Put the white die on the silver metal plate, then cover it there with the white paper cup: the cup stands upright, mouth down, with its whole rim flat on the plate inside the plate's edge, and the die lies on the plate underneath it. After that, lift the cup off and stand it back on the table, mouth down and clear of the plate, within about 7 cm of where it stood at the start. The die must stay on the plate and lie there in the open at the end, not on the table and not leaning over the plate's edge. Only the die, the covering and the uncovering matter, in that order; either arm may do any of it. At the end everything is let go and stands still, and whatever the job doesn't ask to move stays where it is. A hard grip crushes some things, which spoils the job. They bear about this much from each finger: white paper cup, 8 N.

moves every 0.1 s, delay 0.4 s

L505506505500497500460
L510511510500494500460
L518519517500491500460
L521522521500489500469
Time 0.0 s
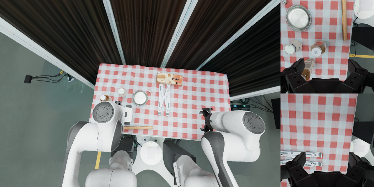C577 R594686254500600501498501400085e591602135 L471684261499600502494502400085e465601142

L514514515500493500478
L513514514500493500487
L515516516500490499500
L520522520500490500500
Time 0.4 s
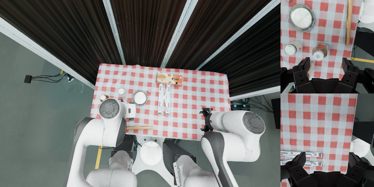C577 R594686254500600501498501400085e591602135 L476690266499600502504502400059e467599147

L520523522499490500500
L519519521500489500500
L520520520500489499500
L521523521500489499500
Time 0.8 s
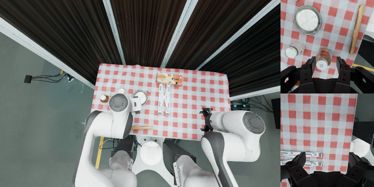C577 R594686254500600501498501400085e591602135 L482697272499600502517502401042e469596158

L520522521500489500500
L519521521500489500500
L519521521500489500500
L519522521500489500500
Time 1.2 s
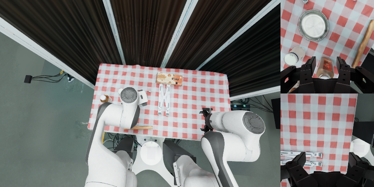C577 R594686254500600501498501400085e591602135 L491706280499600501533501406042e471594172

L519522522500489500500
L520521521500489500500
L519521521500489500500
L520521521500490501500
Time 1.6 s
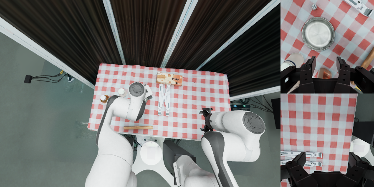C577 R594686254500600501498501400085e591602135 L499716289500600501550501413042e473595189

L521522521500490500500
L520522521500489500500
L519522521500489500500
L519522521499489501500
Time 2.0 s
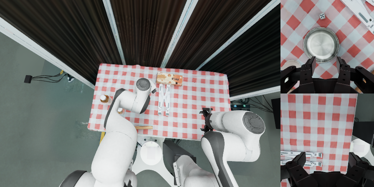C577 R594686254500600501498501400085e591602135 L507725298500600501563501423042e474599203

L519521520500490500500
L516519518500491500500
L509511511500495500500
L507509508500497501500
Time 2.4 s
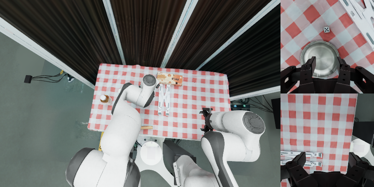C577 R594686254500600501498501400085e591602135 L516734306500600500575500434042e477604216

L506508508
L508511509500498500500
L507510508
L504507506500498500500
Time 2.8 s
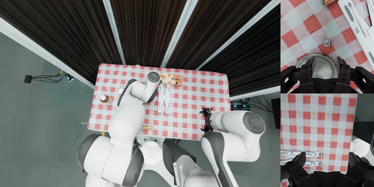C577 R594686254500600501498501400085e591602135 L520739311500600500581500441042e479610224

L503503503
L503504503
L502506503
L502508504
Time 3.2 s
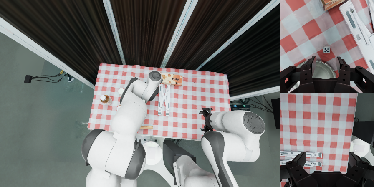C577 R594686254500600501498501400085e591602135 L523743313500600500582499443042e480612227

L503507505
L503505504
L501502502
hold
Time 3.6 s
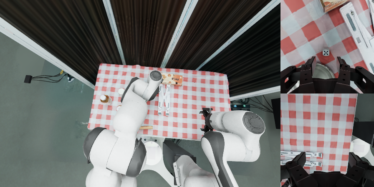C577 R594686254500600501498501400085e591602135 L524744314500600499583499444042e481614228

hold
hold
L500508501
L500515501
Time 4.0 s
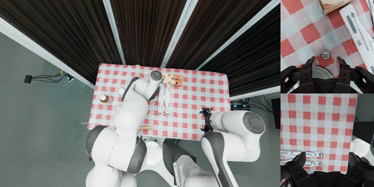C577 R594686254500600501498501400085e591602135 L525746315500600499583499444042e482615230

L500519501
L500516501
L499510501
L500508501
L500507501
L500507501
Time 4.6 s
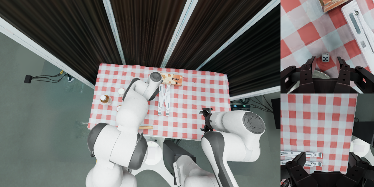C577 R594686254500600501498501400085e591602135 L524751315500600499583499444042e482617232

L500507501
L500508501
L500507501
L500504501
